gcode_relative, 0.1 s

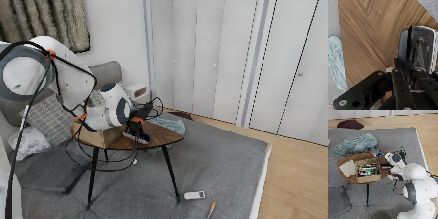R 622 -4 67, 51 -7 -86, -85 13 -52, 13. Camera -84 -475 567, 83 38 -41, 42 -91 -1

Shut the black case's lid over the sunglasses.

G91 G1 X0.0 Y0.2 Z0.4 A-0.1 B0.1 C0.0 S28.5
